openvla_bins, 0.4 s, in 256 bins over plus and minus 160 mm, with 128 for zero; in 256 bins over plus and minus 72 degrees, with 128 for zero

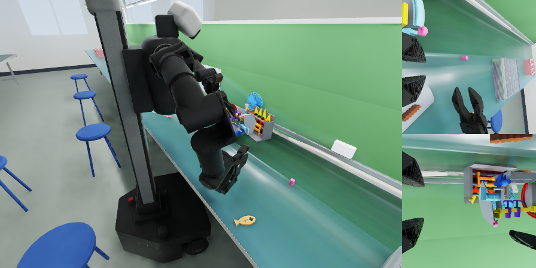R 221 80 877, 61 -44 66, -1 -84 -55, 45. L 168 -103 1019, 48 78 -41, -87 34 -36, 18. Camera 647, 0 -86 -51

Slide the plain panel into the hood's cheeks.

128 128 128 128 128 128 124 137 181 128 121 119 117 49
